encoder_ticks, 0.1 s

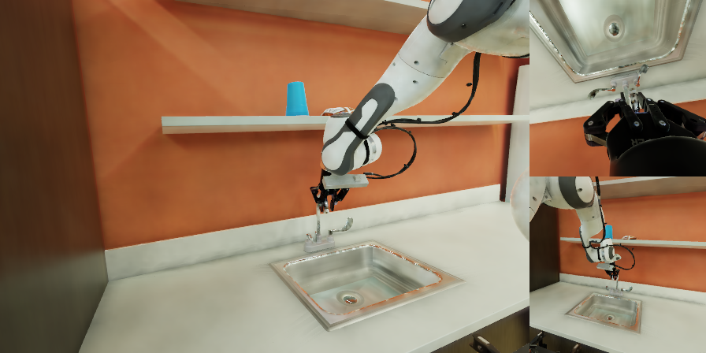R joints -30 26 23 -111 -28 157 22, 709 -99 185, 38 -9 -92, 22 98 -1, 31. Camera -72 422 434, 93 -34 -13, -35 -94 -5
1705,2346,2308,785,1733,3831,2302,31

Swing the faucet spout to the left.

1661,2317,2337,738,1757,3862,2247,31
